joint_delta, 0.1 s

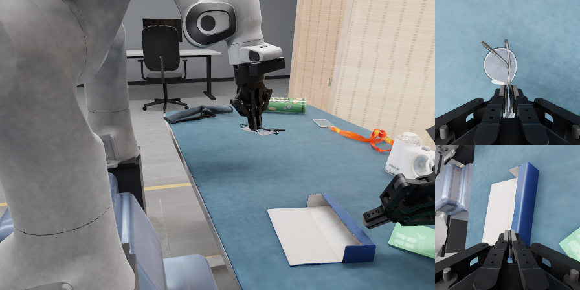R joints -10 37 0 -104 18 94 -147, 457 -257 64, -62 42 -66, 74 4 -67, 1. L joints 12 -12 -37 -163 -23 162 16, 376 109 120, 15 -7 -99, -90 -42 -11, 9. Camera 114 -600 353, 21 91 -37, 98 -22 0

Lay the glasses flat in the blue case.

R498499502498497501502499 L517543413535619525380491
